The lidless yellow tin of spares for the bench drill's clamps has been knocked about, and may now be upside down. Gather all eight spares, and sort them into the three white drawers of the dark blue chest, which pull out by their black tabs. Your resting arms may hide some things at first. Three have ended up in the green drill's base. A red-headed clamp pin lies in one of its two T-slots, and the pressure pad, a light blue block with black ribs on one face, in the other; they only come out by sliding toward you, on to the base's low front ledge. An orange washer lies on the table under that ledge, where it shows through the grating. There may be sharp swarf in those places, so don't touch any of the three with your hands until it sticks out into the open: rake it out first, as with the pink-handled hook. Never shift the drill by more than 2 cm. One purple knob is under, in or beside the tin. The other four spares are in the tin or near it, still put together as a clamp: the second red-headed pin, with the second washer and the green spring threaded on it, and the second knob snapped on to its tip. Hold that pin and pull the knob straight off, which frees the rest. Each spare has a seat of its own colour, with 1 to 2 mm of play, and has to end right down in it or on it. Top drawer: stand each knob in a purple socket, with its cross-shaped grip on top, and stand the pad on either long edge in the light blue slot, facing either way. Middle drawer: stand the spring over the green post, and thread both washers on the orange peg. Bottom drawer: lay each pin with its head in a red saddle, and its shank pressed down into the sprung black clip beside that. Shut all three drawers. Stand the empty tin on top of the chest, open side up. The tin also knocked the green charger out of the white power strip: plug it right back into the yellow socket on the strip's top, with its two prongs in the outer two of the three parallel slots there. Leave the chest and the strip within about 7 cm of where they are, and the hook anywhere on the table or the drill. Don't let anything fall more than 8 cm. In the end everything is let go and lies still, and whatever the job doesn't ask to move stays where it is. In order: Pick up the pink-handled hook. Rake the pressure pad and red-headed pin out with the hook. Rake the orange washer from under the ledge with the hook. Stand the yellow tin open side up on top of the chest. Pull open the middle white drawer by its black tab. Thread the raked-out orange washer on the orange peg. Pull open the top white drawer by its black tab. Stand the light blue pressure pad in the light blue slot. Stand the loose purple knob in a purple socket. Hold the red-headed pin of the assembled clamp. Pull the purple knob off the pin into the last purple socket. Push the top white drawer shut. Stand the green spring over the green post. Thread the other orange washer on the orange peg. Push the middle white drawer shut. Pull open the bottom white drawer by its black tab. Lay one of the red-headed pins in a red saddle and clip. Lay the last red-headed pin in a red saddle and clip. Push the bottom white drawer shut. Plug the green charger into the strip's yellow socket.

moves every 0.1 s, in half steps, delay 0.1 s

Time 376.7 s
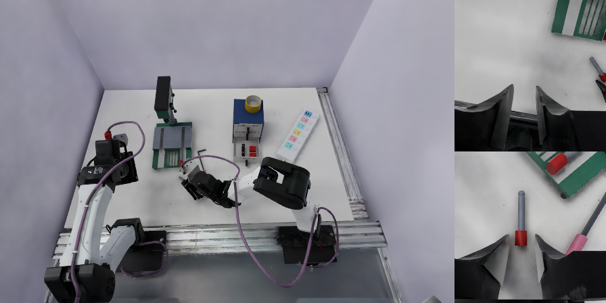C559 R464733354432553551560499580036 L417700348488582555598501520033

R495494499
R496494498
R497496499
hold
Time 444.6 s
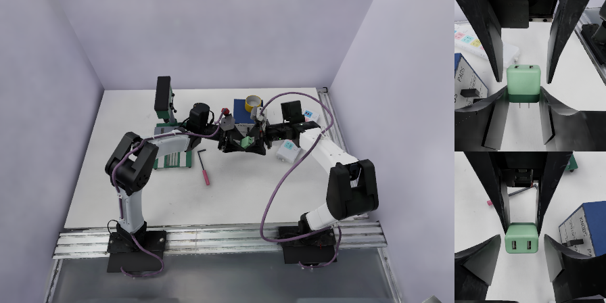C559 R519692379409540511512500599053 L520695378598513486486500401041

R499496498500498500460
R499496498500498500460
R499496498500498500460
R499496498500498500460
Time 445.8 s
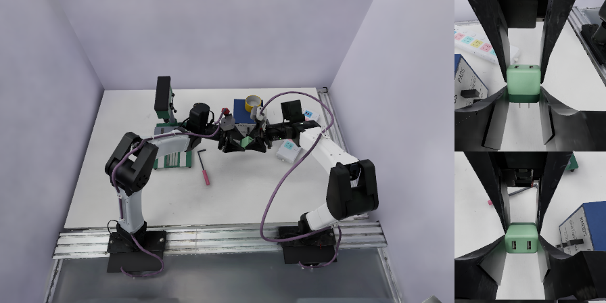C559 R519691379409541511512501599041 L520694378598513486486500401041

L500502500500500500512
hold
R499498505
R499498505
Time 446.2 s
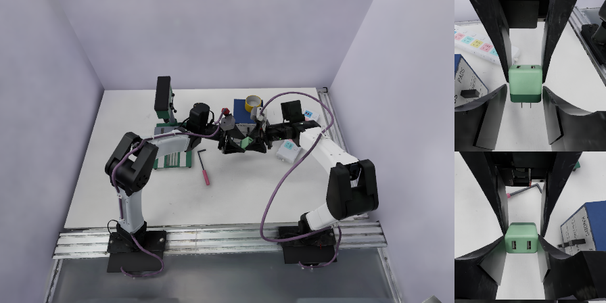C559 R519692378409541510511502599041 L520694378598513486486500401052

R499498505
R499496505
R500496504
R500496504
R499496503
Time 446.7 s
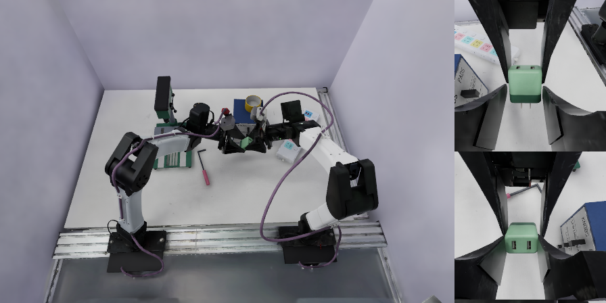C559 R519691378409541510511501599041 L520694378598513486486500401052

hold
hold
L477498504
L456496507
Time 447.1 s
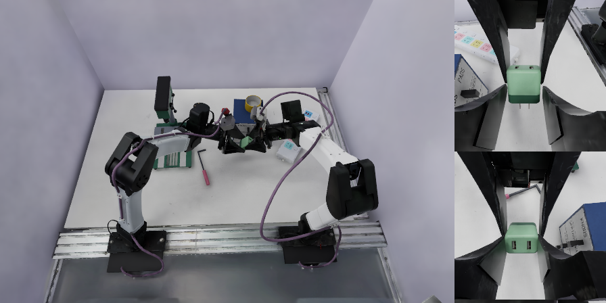C559 R519691379409541510511500599041 L520694378598513486486501401052

L436494509
L420492504
L437496494
R501504495 L458504487495504503500
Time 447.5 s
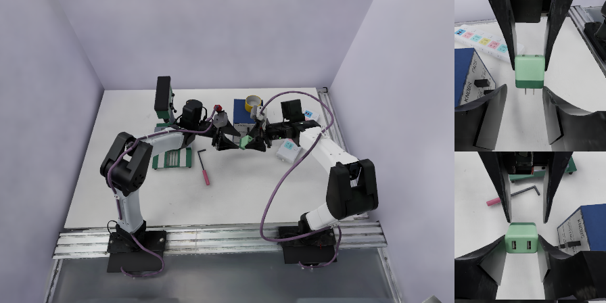C559 R519691379409540511511499599041 L511691382599513489489504401052

R527498510493506492490 L480514477492506502500
R550490527492512486490 L490518474490506503500
R570482543490516478490 L491516475490506503500
R565494537491514480490 L492512477492506502500
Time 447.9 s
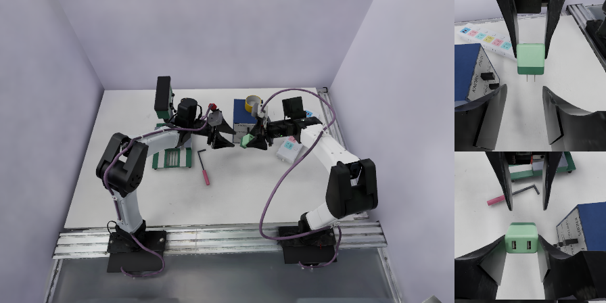C559 R522686383410542513514499599041 L510692382599513489488504401052

R571516531488516475490 L494508481492506502500
R577532525483516470490 L495504487494504501500
R588532537483518466490 L496500493
R597530549486520464490
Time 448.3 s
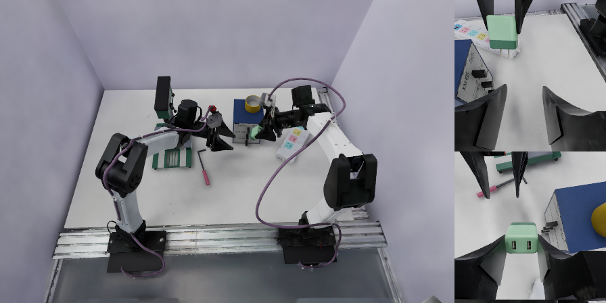C559 R531685389415550517520502598041 L509693379598514486486501401052

R598536543485520462490
R597540537484520463490
R599544536481520463490
R600546538483520462490
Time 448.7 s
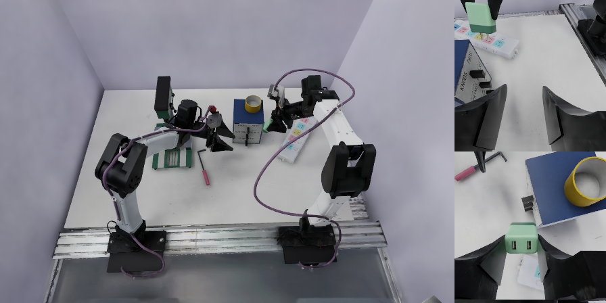C559 R543687398424561522529502596041 L509693379598514486485500401052

R599546536484518463490
R598550534484518463490
R599552536484518463490
R598552534484518463490
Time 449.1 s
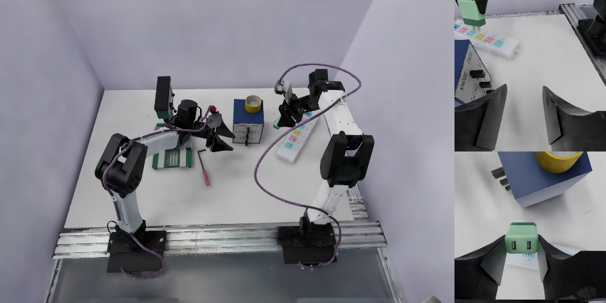C559 R555692405434571524537503593041 L509693379598514486486500401052

R598556534485518465490
R597560532485518465490
R596560531485518465490
R589562527485516469490
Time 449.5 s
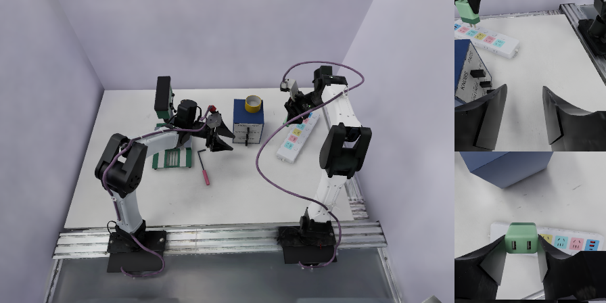C559 R566698413445580526544502590041 L509693379598514486486500401052

R579560522486514471490
R570554513488512475490
R560548508490510478490
R546532504492508482490
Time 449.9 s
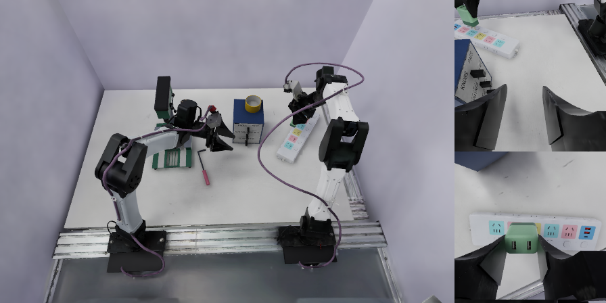C559 R573705416453585524549502587041 L509693379598514486486500401052

R541530504496508484490
R539528503497506486490
R538530502498506488490
R534530499496506489490
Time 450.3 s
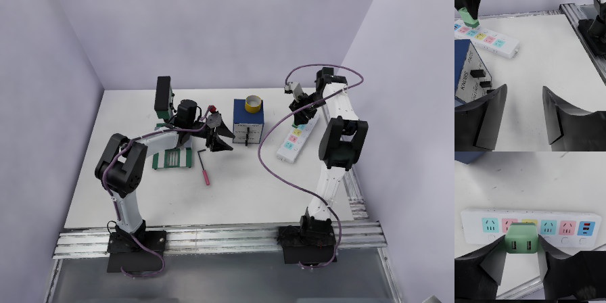C559 R576707417456586525550500587041 L509693379598514486486500401052

R532536496494506490490
R529542490492506491490
R528548489492506491490
R529552486491506492490
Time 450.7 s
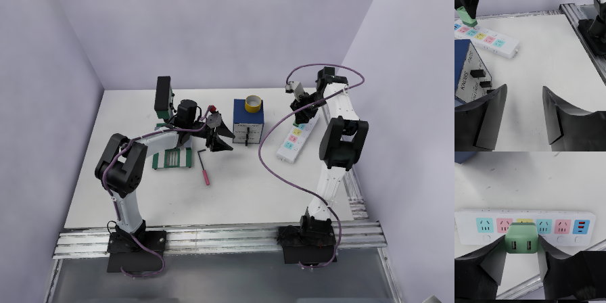C559 R577708419457586527551499586041 L509693379598514486486500401052

R529546486491506492490
R527538487491506492490
R524534486491504492490
R523536484491504492490
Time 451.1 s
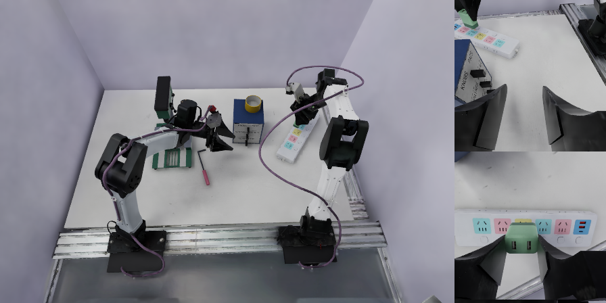C559 R577709419457586527551498586041 L509693379598514486486500401052

R522536483489504493490
R522536483489504493490
R521530484489504493490
R516520488493502495490
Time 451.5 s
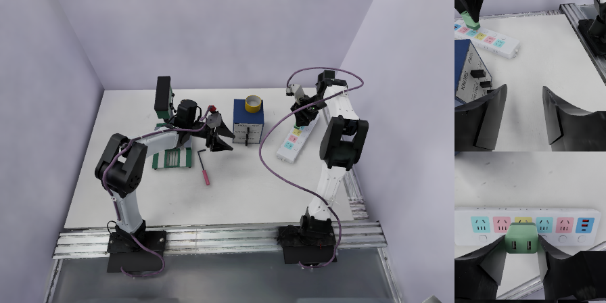C559 R579712418459588525552500585041 L509693379598514486486500401052

R508508493
R501500495
R498498497
R496498498
